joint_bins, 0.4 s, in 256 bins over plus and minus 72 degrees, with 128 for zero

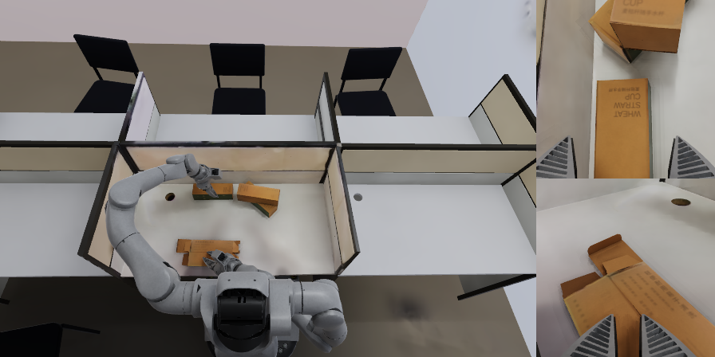R joints -89 -19 -52 -131 -6 -53 5, 275 205 34, 43 66 -61, 83 -55 -1, 23. L joints -32 44 129 -86 -43 20 -39, 613 185 108, 21 -25 -94, -98 -2 -21, 93. Camera -151 -42 1434, 52 -2 -85, 0 -100 3

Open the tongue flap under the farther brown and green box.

129 117 150 120 139 139 143 102 128 128 128 128 128 128 128 201
